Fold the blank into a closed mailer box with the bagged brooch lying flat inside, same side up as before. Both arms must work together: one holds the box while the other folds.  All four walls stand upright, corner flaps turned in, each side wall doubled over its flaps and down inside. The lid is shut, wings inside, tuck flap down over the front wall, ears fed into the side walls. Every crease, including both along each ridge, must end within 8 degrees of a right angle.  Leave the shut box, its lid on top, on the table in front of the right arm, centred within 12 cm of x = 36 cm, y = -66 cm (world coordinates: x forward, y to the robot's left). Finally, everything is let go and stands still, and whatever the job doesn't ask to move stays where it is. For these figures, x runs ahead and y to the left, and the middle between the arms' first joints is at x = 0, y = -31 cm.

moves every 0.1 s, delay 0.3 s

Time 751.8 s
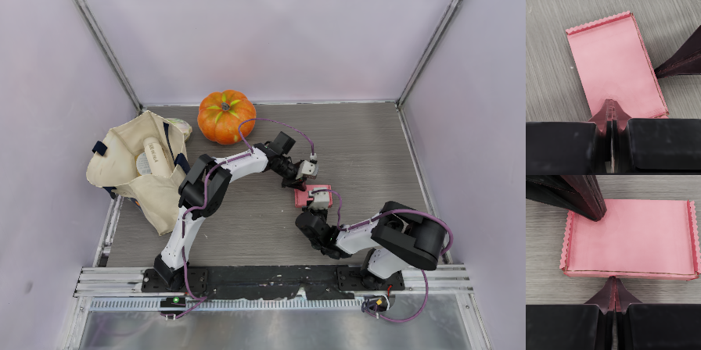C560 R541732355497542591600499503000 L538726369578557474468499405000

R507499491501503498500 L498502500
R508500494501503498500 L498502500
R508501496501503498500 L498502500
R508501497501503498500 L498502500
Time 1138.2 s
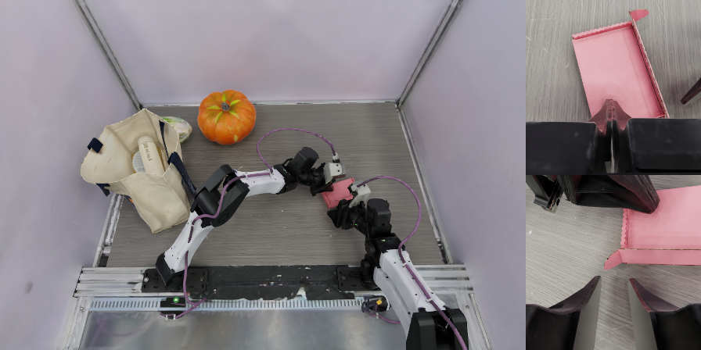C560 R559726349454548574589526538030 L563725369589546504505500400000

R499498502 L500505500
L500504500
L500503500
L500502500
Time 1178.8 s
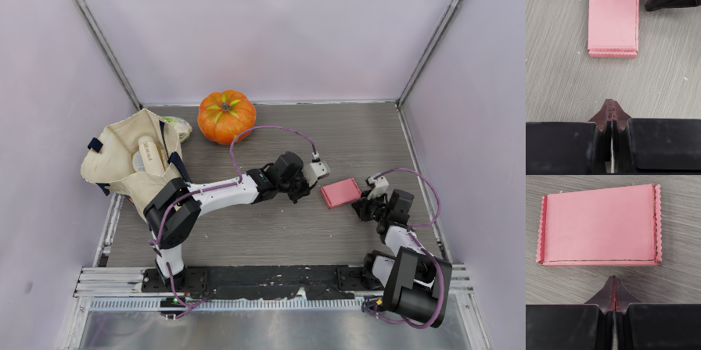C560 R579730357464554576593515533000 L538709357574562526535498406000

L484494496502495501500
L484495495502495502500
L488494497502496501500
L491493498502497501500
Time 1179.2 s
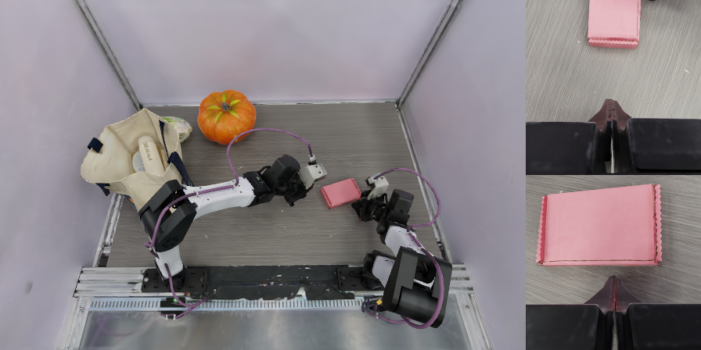C560 R579730357464554576593515533000 L535709356573563527537498407000

L492493499502497501500
L492493499502497501500
L492493499502497501500
L492493499502498501500
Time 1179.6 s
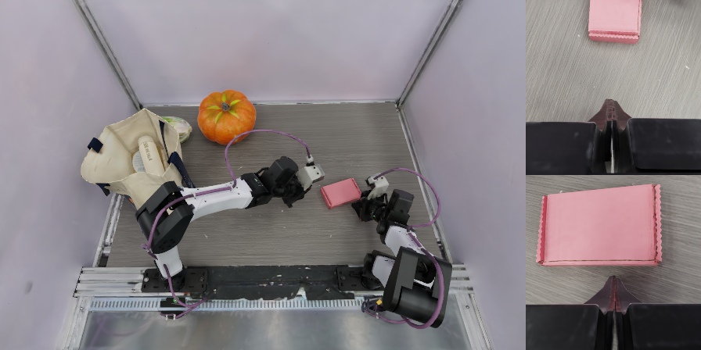C560 R579730357464554576593515533000 L534709355572563529539498408000

L492494498
L494497498
L496502499
L498505499
L499505499
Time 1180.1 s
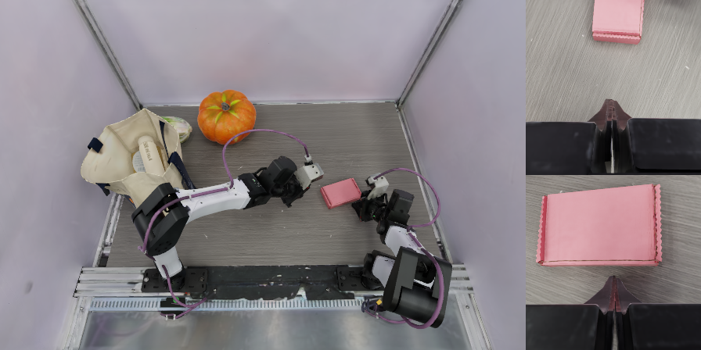C560 R579729357464554576593515533000 L532707355572562531540499408000

L500504500
L501502500
L501502500
L501502500
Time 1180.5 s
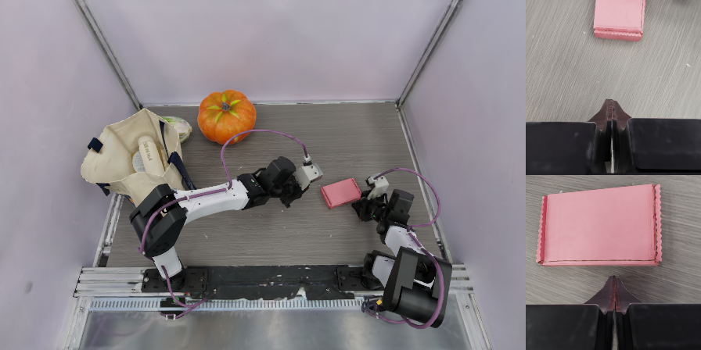C560 R579729357464554576593515533000 L531707355571563531541500409000

L501502500
L501502500
L501502500
L501502500
L501502500
L501502500
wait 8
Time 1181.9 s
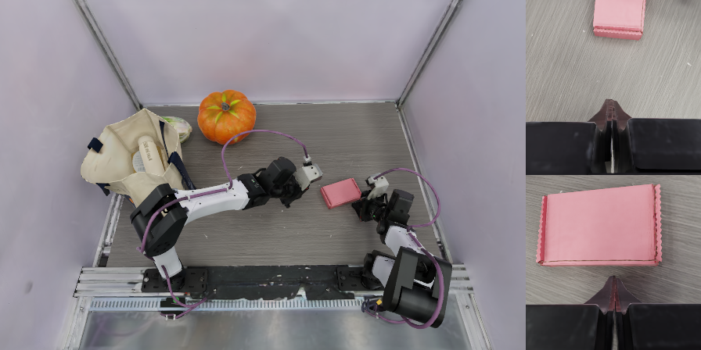C560 R579729357464554576593515533000 L531708355571564531541500409000

R492500497500499498500 L487493502500496500540
R485501494501499497500 L473487504499491501540
R482501492501499496500 L466485505499489501540
R480506487499501496500 L457476506499486502540
R482514482495504496500 L451470511500483501540
R485519481493505496500 L452475512499483502534
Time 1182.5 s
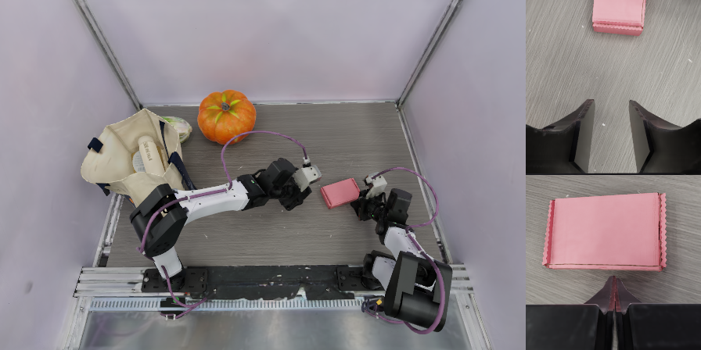C560 R577727358463552577592512536000 L529709354569565531541499409040

R489521482493506496500 L449480510498482503511
R494522485493508496500 L447483508497482504505
R497522487493508496500 L450487507497483505500
R496521487494508495500 L447485507496483505500
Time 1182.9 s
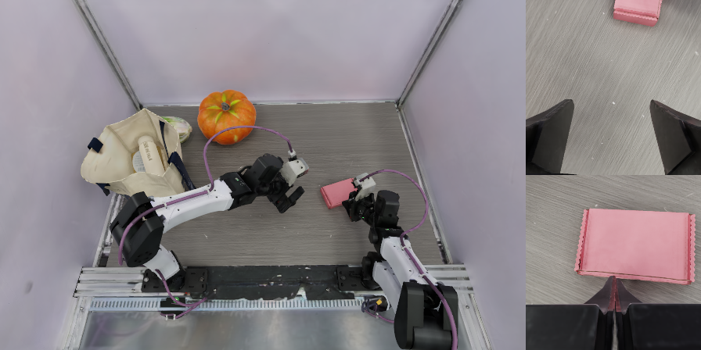C560 R569725356461549578591506541000 L519701355566565539551500414085

R497519489496508494500 L446483508496483505500
R498518489496507494500 L451486506496485505500
R504517493497508496500 L451483507496485504500
R508514497498508497500 L455481506497486504500
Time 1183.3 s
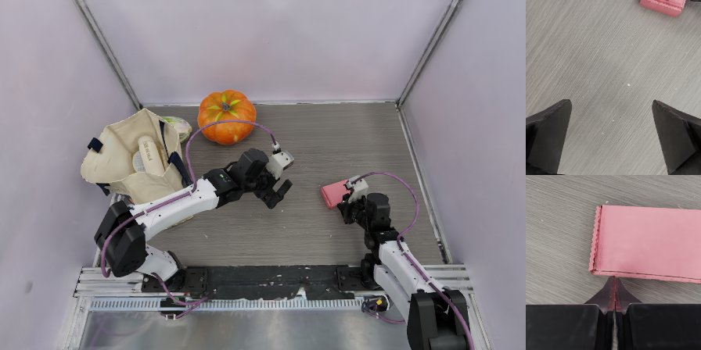C560 R564726354464552578591503541000 L507697357559567545561499421088

R509513498498507498500 L457479506497486503500
R506511498499505499500 L468478506499489502500
R505510498499504499500 L473478505500490501500
R504509498500504500500 L475479504500491500500
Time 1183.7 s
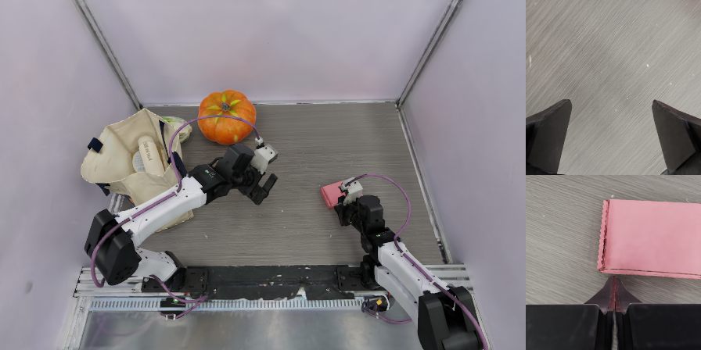C560 R563728354467553578592501538000 L495695359550573548570499428088

R504509498500503500500 L475480505500491500500
R504509497500503500500 L476479506501491500500
R504509497500503499500 L480479505501492500500
R504509497500503499500 L482480504501493500500
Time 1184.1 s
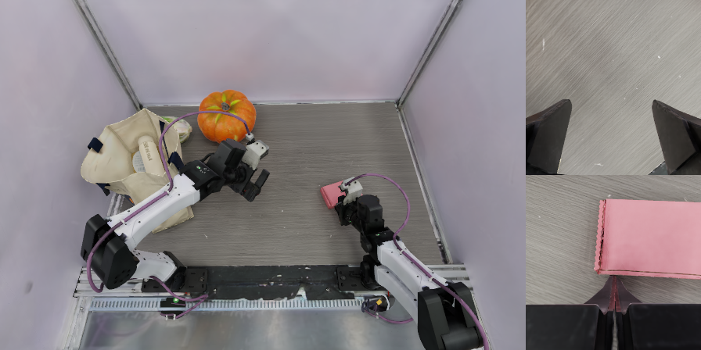C560 R563728354468554578593501537000 L489693360545575549574499433088

R504509497499503499500 L482481504501493500500
R503508497499503500500 L482481504502492499500
R501504499 L482481504502493499500
L485482504502494499500
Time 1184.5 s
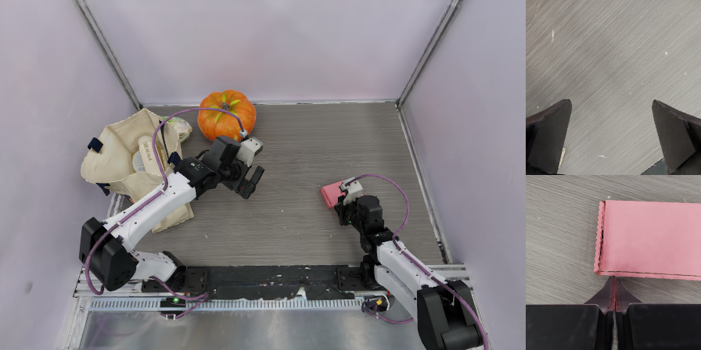C560 R563729354468553579593500537000 L485692360542576549577499436088

L488483504502494499500
L491484503503495499500
L492485503503496499500
L492485503503496499500
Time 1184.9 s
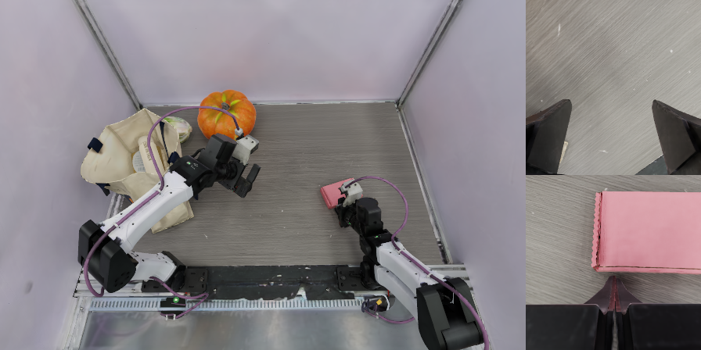C560 R564731354470553579594501535000 L482691361540577550578499438088

L492485503503496499500
L493486503503496499500
L495489503502497499500
L497496501
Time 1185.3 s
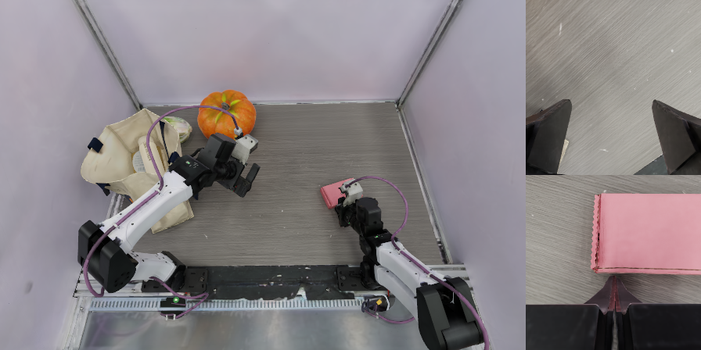C560 R564730354470553579594501535000 L481690361540577550579499439088

hold
L500504499
L500503500
L501503500
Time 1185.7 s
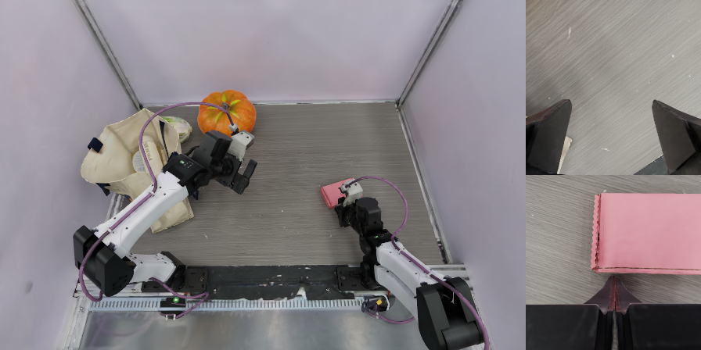C560 R564730354470553579594501535000 L480686362539575553581500441088

L501503500
L501503500
L501503500
L501503500
L501503500
L501502500
L501502500
L501502500
L501502500
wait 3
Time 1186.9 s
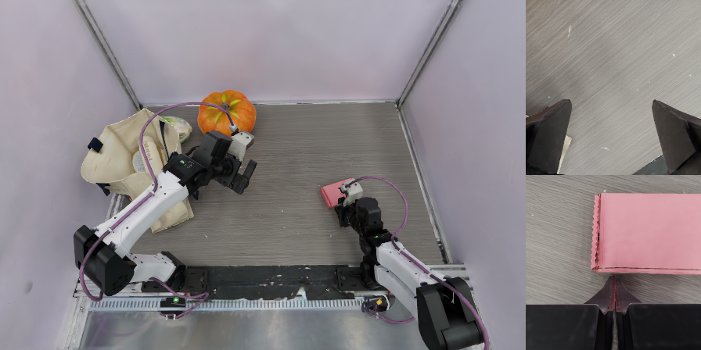C560 R564730354470553579594501535000 L480686362539575553581500441088

R500501500
R500501502
R499500503
R499499504
R497495509502503500500
R495494511503506500500
R493494513502510500500
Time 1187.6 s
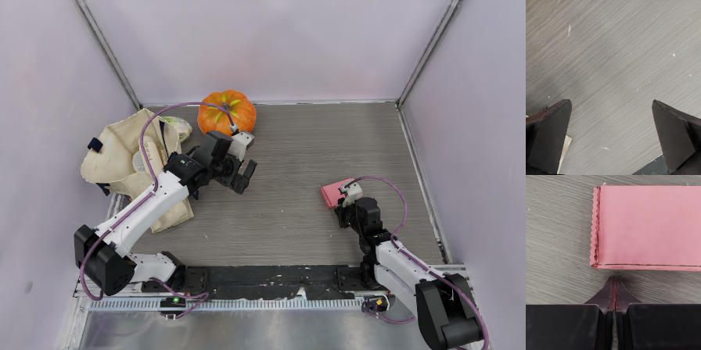C560 R564732353471555578594501535000 L480687362539576553581500441088

R495494514502513501500
R497494515501515502500
R499494515501516502500
R499494515501516502500
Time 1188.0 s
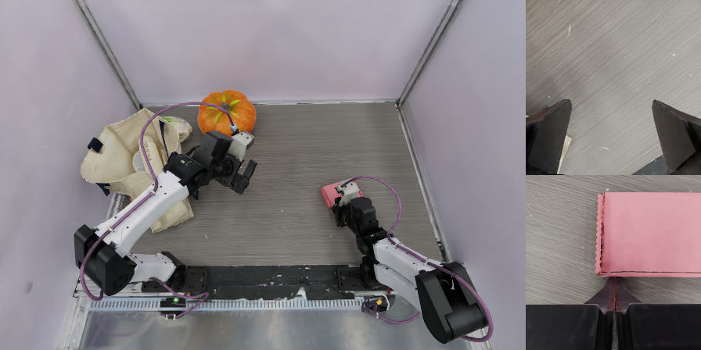C560 R561732355474555580595499531000 L480687362539576553581500441088

R499494515501516502500
R499494515502516502500
R500494515502516502500
R501495512501513501500
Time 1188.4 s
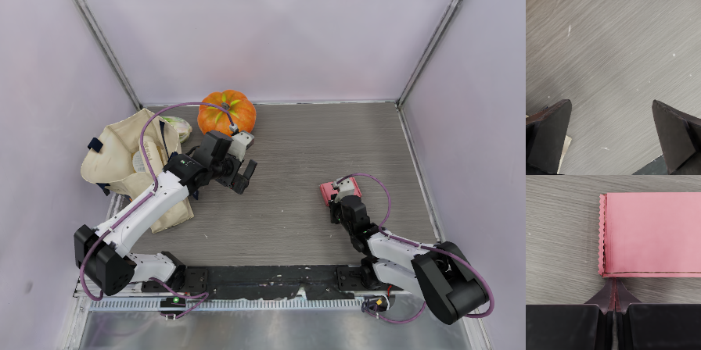C560 R560732357482555581597499522000 L480687362539576553581500441088

R502496511501513501500
R501496511501513501500
R501496510501511501500
R501496508500508501500
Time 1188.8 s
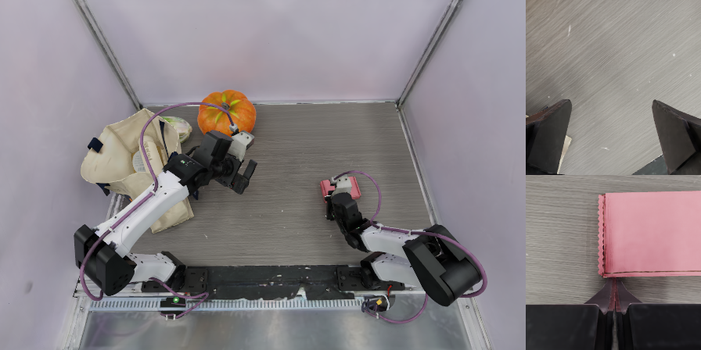C560 R559732360491555583599499512000 L480687362539576553581500441088

R503496506500506501500
R502496505500504500500
R502496505500504500500
R502496505500503500500
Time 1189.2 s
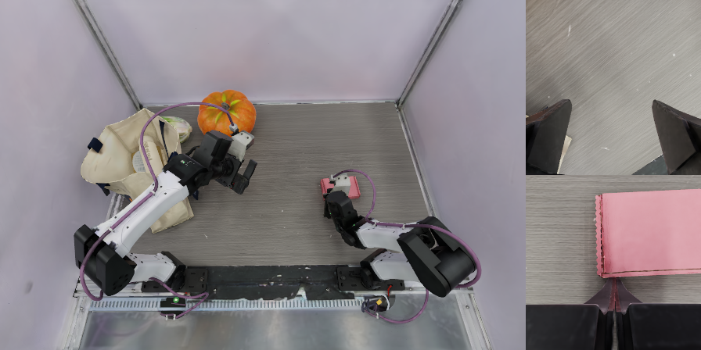C560 R558732361496555584600500504000 L480687362539576553581500441088

R501496504
R501496503
R501496503
R500496503
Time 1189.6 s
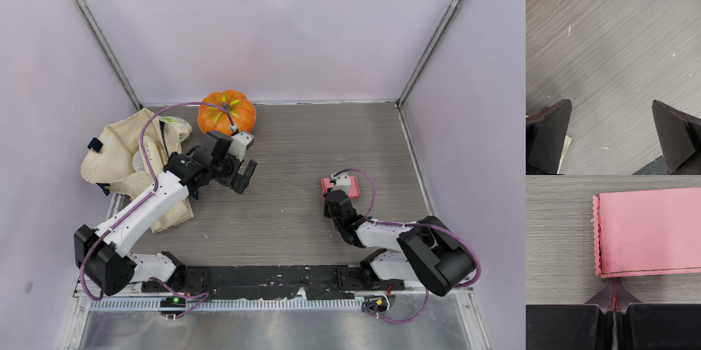C560 R559732362498555583600499503000 L480687362539576553581500441088

R499496503
R499497502
R499498502
R499498501
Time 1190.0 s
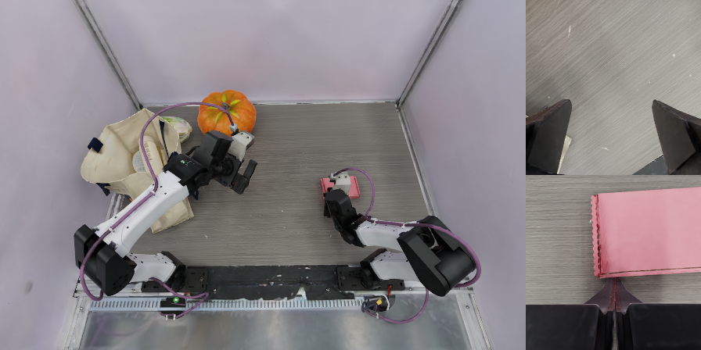C560 R559732362499556583600499502000 L480686362539575553581500441088

R499498501
R499498501
R499498501
R499498501
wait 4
R499500503501503500500
R498500506501506500500
R498500509500508500500
R497501510500510499500
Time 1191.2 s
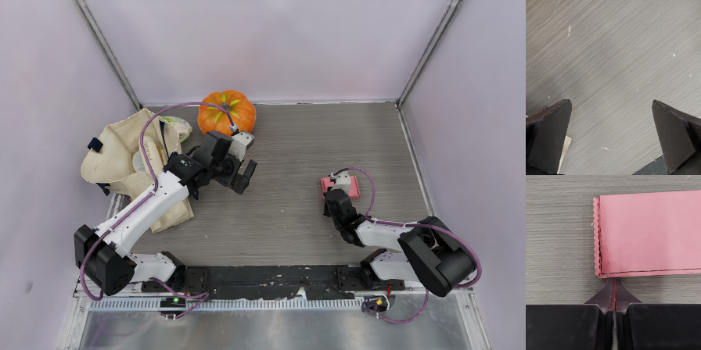C560 R559731362499555584600500502000 L480687362539575553581500441088

R497501510500510499500
R499503508499510499500
R501505506498511498500
R502506505497511498500
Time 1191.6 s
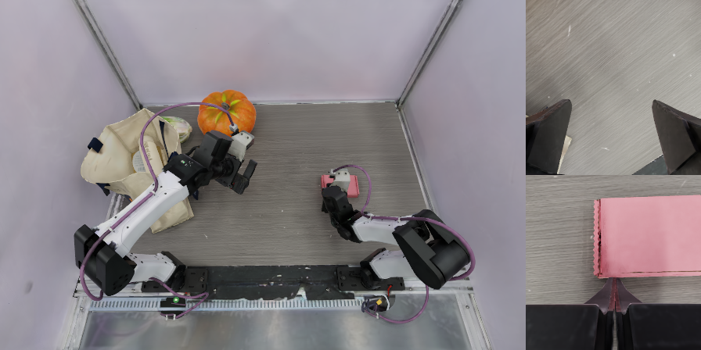C560 R558730366504553584600501495000 L480687362539575553581500441088

R502508504497511497500
R504509503496510497500
R505510502496511497500
R506509502496511497500
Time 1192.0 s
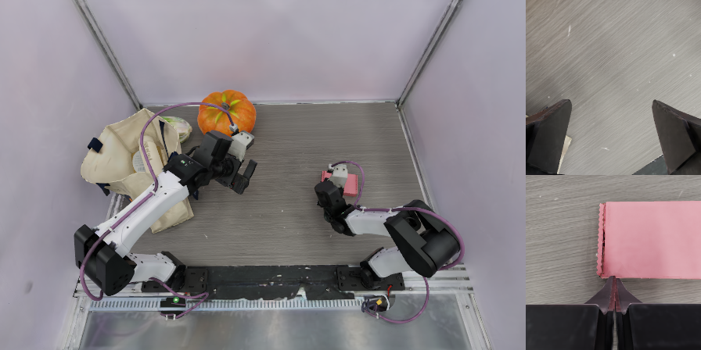C560 R556729370511552585599503485000 L480687362539575553581500441088

R506509502496511496500
R506509501495510496500
R506510498495508495500
R506510498495507495500
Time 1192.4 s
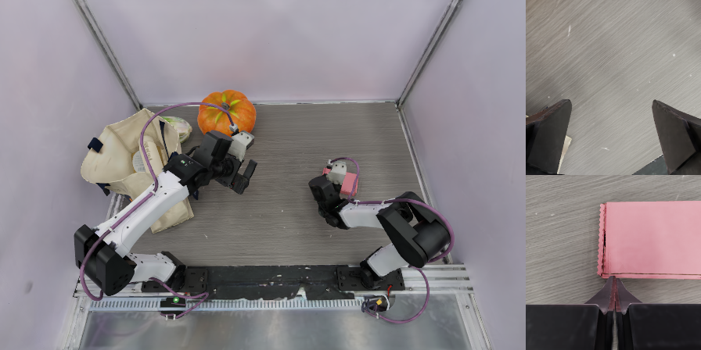C560 R556729374519552583597504475000 L480687362539575553581500441088

R507511498495508495500
R507511497495507495500
R507510495496505495500
R507509492496503495500
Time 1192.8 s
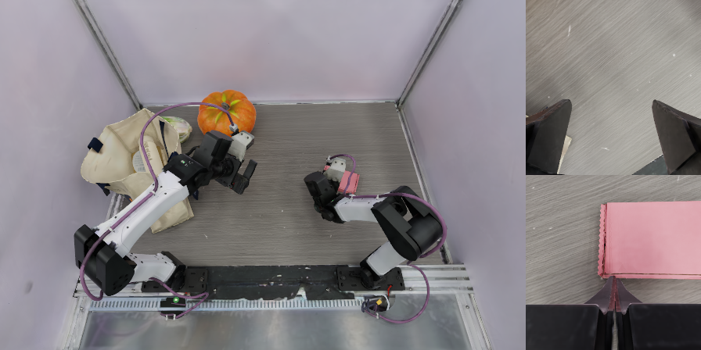C560 R556729376525552582595504468000 L480687362539575553581500441088

R507509491495502495500
R506509491495501495500
R506509491495500495500
R504508493496500495500
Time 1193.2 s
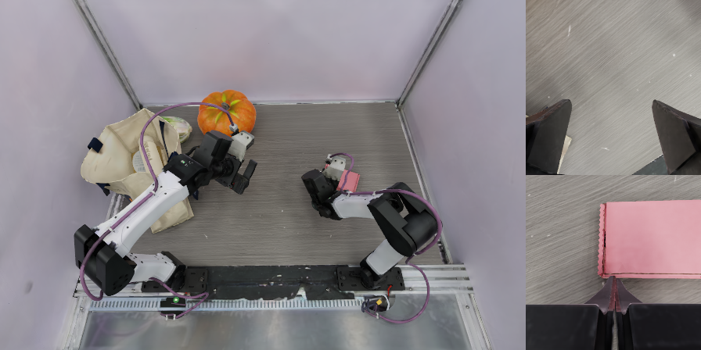C560 R556729377528552580593505464000 L480687362539576553581500441088

R503506495497500497500
R502504496
hold
hold
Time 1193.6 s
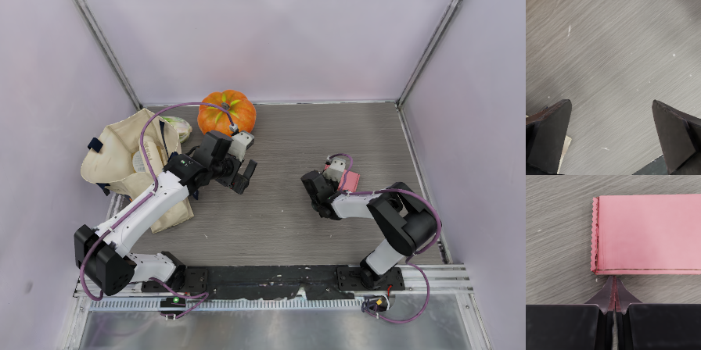C560 R557730376530554579593501463000 L480687362539576553581500441088

hold
hold
hold
R498498498
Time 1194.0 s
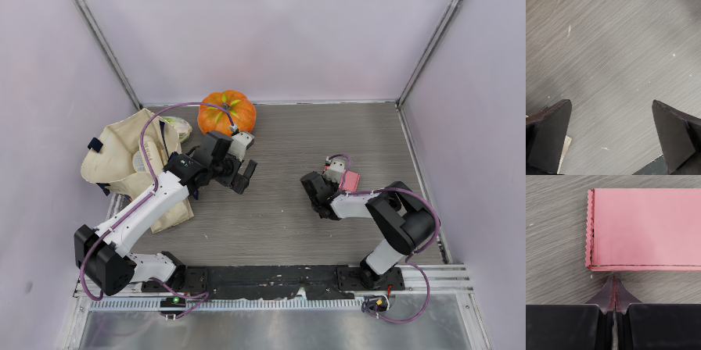C560 R558731375531555578593499463000 L480687362539576553581500441088

R497498495
R496491491
R496485487
R498485490
R500488494
R502495498
R503499499
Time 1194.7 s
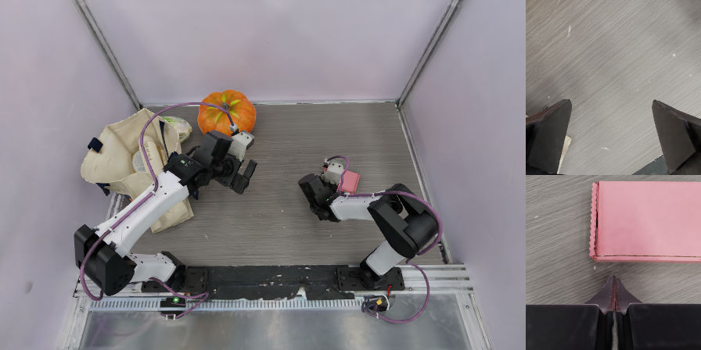C560 R556730372530555578593499464000 L480687362539576553581500441088

R501498500
R501497500
R501497501
R500497501
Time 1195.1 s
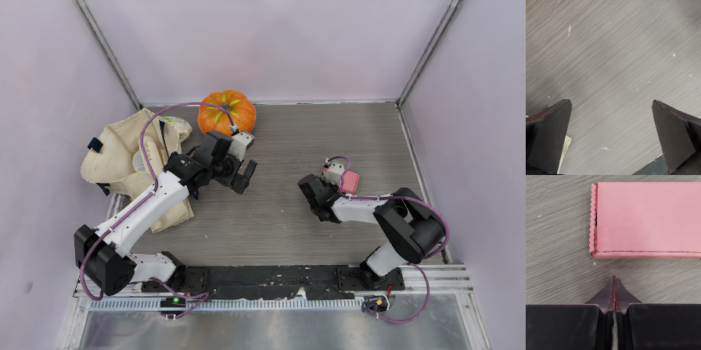C560 R556728371531555578593499464000 L480687362539576553581500441088

R499497502
R499497502
R500498501
hold
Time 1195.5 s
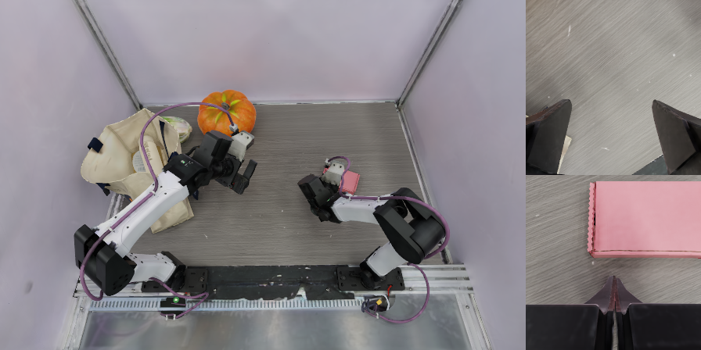C560 R556728371531555578593498464000 L480687362539576553581500441088

hold
hold
hold
hold
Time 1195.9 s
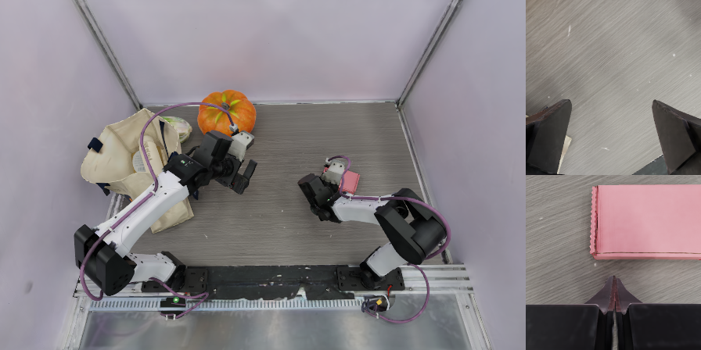C560 R556727372531554578593500464000 L480687362539576553581500441088

R503496494500496499540
R505490487500492499540
R507486481500489499540
R508488476498486499540
R509492472496485497540
R512497468495485495534
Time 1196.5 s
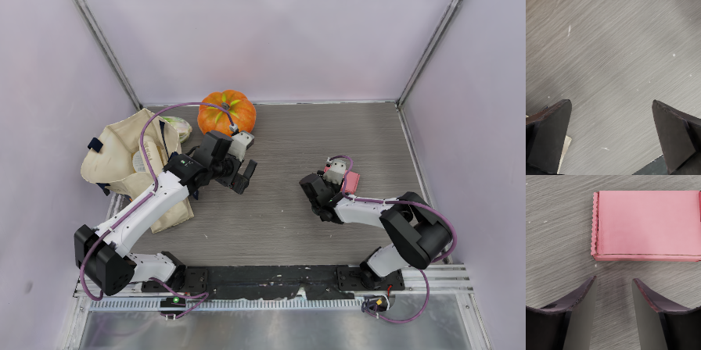C560 R557723370528551581594502466041 L480687362539576553581500441088

R515499465495485494511
R516500464495485494505
R510506473494487494500
R505514481493490494500
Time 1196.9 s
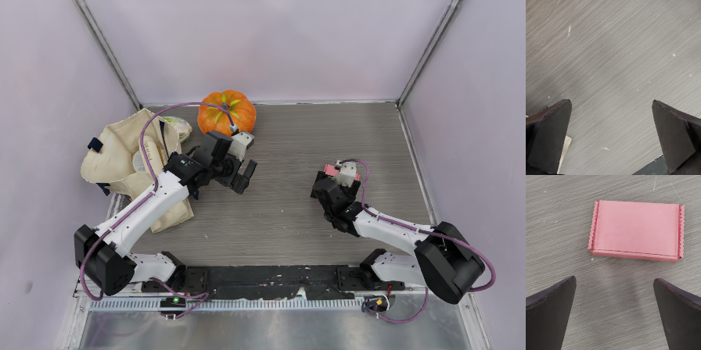C560 R560715365520548585596505474084 L480687362539576553581500441088

R501522488491493493500
R500526490490494493500
R499522492492495495500
R498518493493495497500
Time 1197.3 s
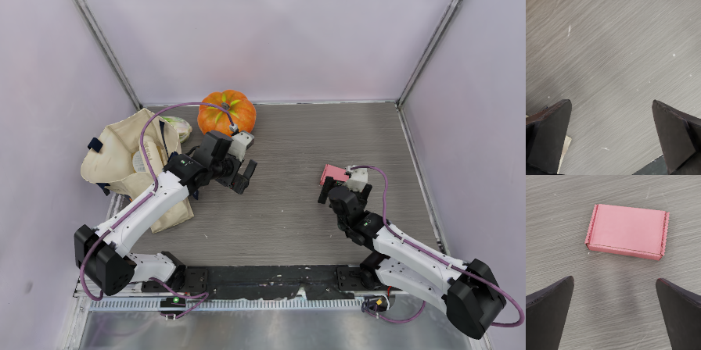C560 R563709360514544589598507481087 L480687362539576553581500441088

R498514494495496498500
R498508497497497499500
R499504499
hold
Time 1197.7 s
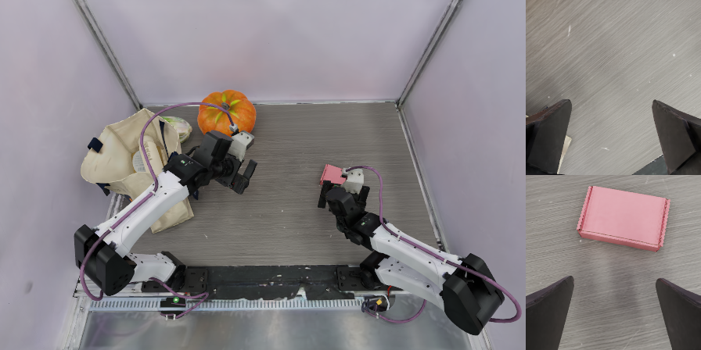C560 R563714358514550586599500484087 L480687362539576553581500441088

hold
hold
hold
hold
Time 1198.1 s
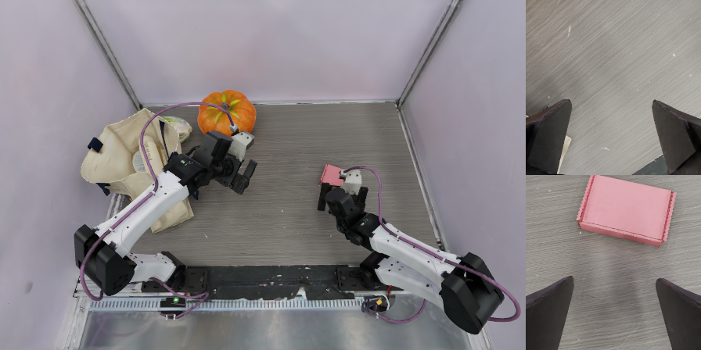C560 R563716357512552585599499487087 L480687362539576553581500441088

hold
hold
hold
hold
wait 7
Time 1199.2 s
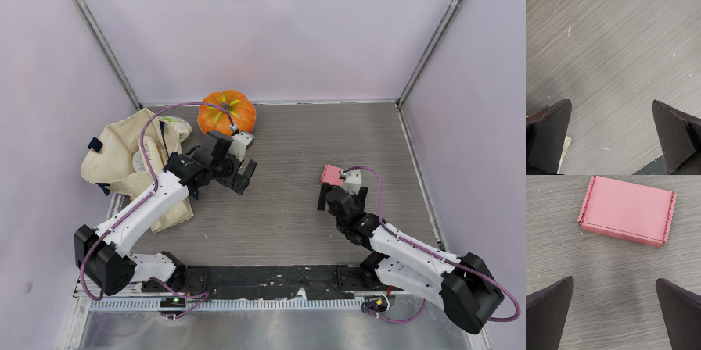C560 R563716357512551585599499487087 L480687362539576553581500441088

done
